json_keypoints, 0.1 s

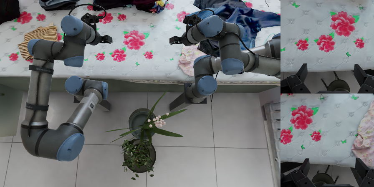R 217 -218 338, 32 18 -93, 4 -98 -18, 88. L 218 223 341, 34 -16 -93, -3 -99 16, 88. Camera -276 8 1126, 24 -1 -97, 0 -100 1
{"right": {"points": [178.1, -240.0, 449.8, 214.9, -165.5, 347.9, 219.3, -271.3, 328.8]}, "left": {"points": [177.1, 242.3, 452.4, 216.8, 169.7, 350.3, 219.6, 275.8, 332.6]}}

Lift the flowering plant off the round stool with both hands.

{"right": {"points": [169.2, -229.4, 444.0, 205.5, -154.2, 342.4, 209.3, -259.9, 322.6]}, "left": {"points": [168.8, 231.9, 447.4, 208.0, 158.6, 345.5, 210.7, 264.6, 327.1]}}
